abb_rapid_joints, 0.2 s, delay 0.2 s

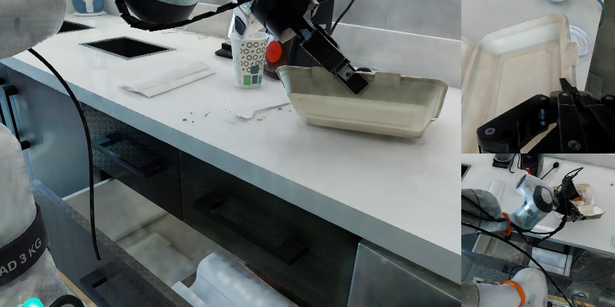R joints -80 -43 84 -150 -19 146 -99, 448 -141 133, 8 -80 -59, -90 -32 30, 2. Camera -73 -385 309, 66 60 -46, 67 -74 0
MoveAbsJ [-79.5,-42.9,84.0,-149.9,-19.2,146.3,-99.1], vmax, fine, tool0;
g_MoveTo 2.3;

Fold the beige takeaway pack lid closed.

MoveAbsJ [-90.3,-39.8,93.2,-134.5,-22.0,127.4,-112.4], vmax, fine, tool0;
g_MoveTo 0.0;
